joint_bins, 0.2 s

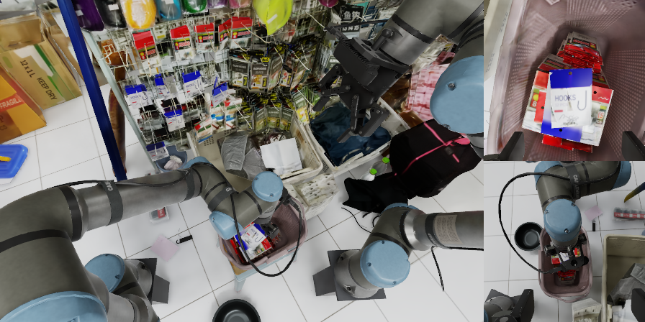R joints -42 -66 -83 -110 112 -62, 232 -175 926, -16 41 -90, 93 37 0, 87. L joints -143 -95 -122 -55 91 -3, 161 -51 481, 0 0 -100, -77 -64 0, 87. Camera -112 28 1367, 51 -3 -86, -4 -100 1

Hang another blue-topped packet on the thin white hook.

128 128 128 128 128 128 254 127 109 117 158 128 127 254
